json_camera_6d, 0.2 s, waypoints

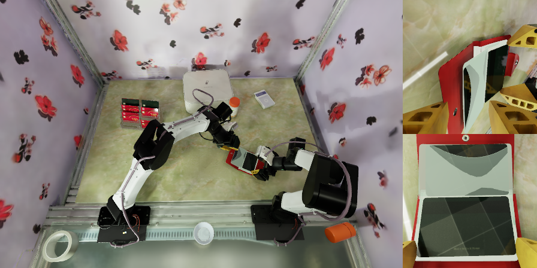R 247 133 881, -67 10 74, 38 -80 46, 84. L 144 65 885, 62 61 50, 68 -10 -72, 33. Camera 851, 0 -50 -86
{"right": {"position": [0.247, 0.133, 0.881], "rotation": [-0.640, -0.589, -0.493, 0.384, -0.802, 0.458], "gripper": 0.084}, "left": {"position": [0.144, 0.065, 0.885], "rotation": [0.393, -0.786, 0.477, 0.683, -0.097, -0.724], "gripper": 0.033}}

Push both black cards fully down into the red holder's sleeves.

{"right": {"position": [0.249, 0.135, 0.883], "rotation": [-0.665, -0.589, -0.460, 0.384, -0.797, 0.465], "gripper": 0.078}, "left": {"position": [0.144, 0.066, 0.888], "rotation": [0.392, -0.787, 0.476, 0.681, -0.100, -0.726], "gripper": 0.034}}
